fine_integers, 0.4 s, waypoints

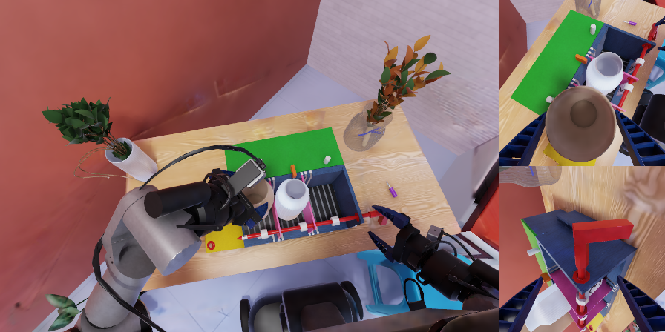R 238 -205 163, 76 30 -58, -61 1 -79, 101. L 356 134 332, 30 -53 -79, -88 -48 -1, 89. Camera 199 138 895, 37 -2 -93, -19 -98 -5
23803,-20462,16310,-16901,14734,-5298,10126,35583,13416,33244,23271,-13817,7982,8874

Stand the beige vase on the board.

23806,-20463,16314,-16907,14744,-5293,10186,35444,13244,27335,23237,-13834,7949,4794
